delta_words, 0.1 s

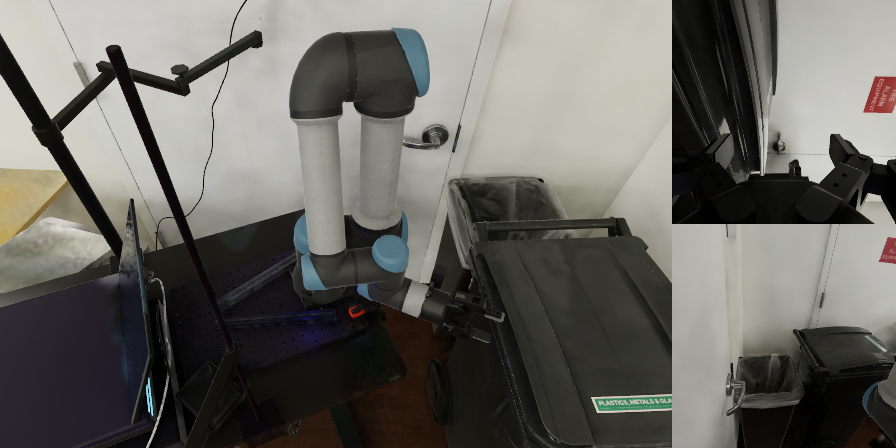R 338 845 443, 92 2 -40, 2 -100 0, 85. Camera 1014, 0 75 66, 100 0 0

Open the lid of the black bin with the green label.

R down 3 tipaway 1
